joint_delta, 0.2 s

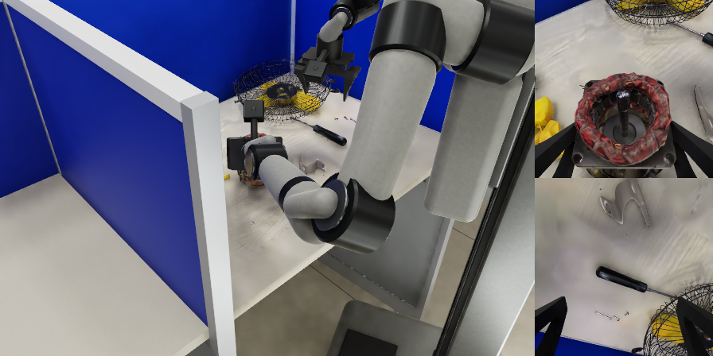R joints -55 72 -75 -141 -7 57 -58, 307 -170 172, 0 0 -100, 100 4 0, 89. L joints -13 49 -48 -115 23 14 -18, 406 0 87, 38 -78 -50, -90 -44 0, 70. Camera 0 807 715, 33 -71 -62, -91 -42 0

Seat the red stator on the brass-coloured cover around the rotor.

R501499497498499504503500 L500501498501496499497459
